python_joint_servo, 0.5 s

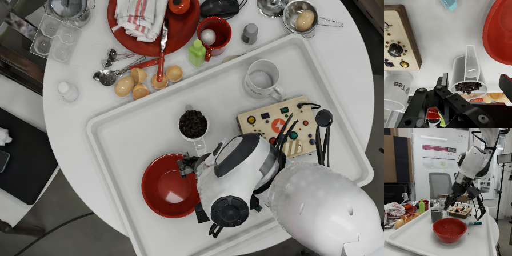R joints -20 36 13 -122 -133 171 126, 553 8 115, 47 -5 -88, 9 100 -1, 75. Camera 406 96 1305, 17 -7 -98, -34 -94 0
arm.servo_j([-0.342, 0.635, 0.234, -2.132, -2.318, 2.988, 2.199])
arm.gripper.move(0.075)

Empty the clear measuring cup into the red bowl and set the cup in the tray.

arm.servo_j([-0.360, 0.724, 0.255, -2.064, -2.352, 2.972, 2.197])
arm.gripper.move(0.068)
